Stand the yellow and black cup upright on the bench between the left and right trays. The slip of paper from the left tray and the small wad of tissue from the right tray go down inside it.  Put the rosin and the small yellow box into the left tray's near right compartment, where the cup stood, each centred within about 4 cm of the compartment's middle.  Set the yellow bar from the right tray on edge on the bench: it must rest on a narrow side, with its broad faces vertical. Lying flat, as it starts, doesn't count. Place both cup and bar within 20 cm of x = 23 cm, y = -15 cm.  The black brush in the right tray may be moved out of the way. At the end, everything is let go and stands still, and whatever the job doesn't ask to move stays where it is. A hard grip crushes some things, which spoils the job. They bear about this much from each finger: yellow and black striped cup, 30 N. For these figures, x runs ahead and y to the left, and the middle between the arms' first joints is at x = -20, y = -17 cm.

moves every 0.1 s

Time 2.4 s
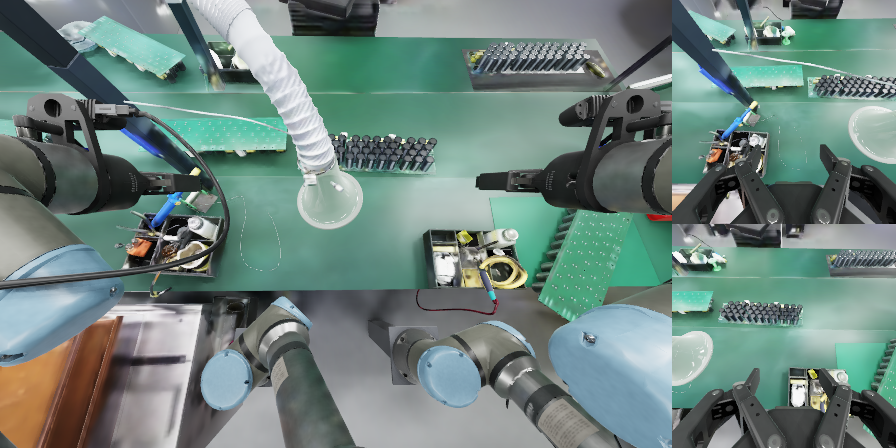C571 R582592302499587550600500502088 L427595301500588548600499501087

L497505498499497499460
L494510496499494498460
L486524490497486496460
L481533486495481495460
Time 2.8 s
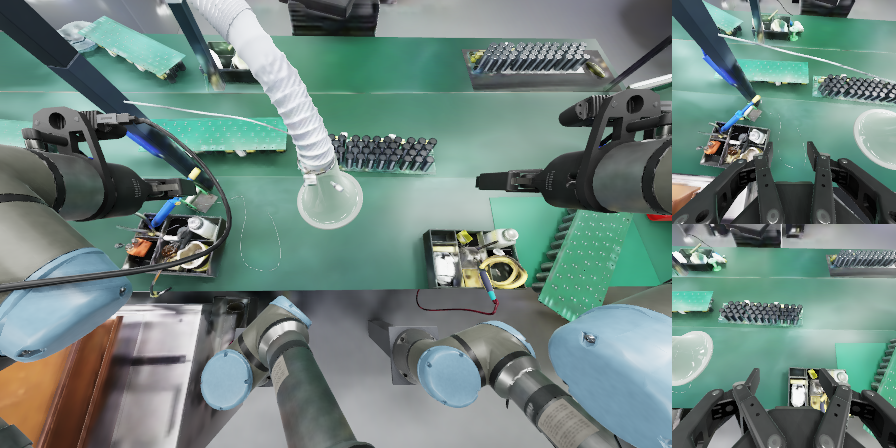C571 R582592302499587550600500502088 L424601299498589546599496512051

L473547480493473492464
L469553477492468491472
L466559475492465490485
L466559475492465490500
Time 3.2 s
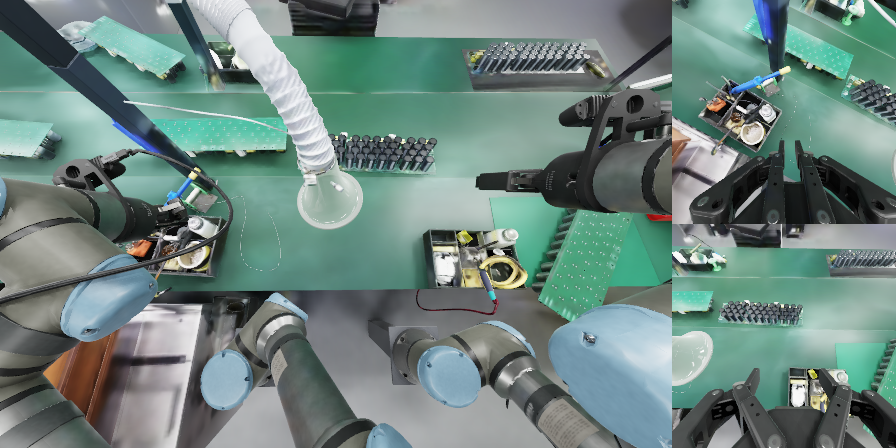C571 R582592302499587550600500502088 L413621291493594534585488551019

L466560475492465490500
L466560475491465490500
L466560475491465490500
L466560475492465489500
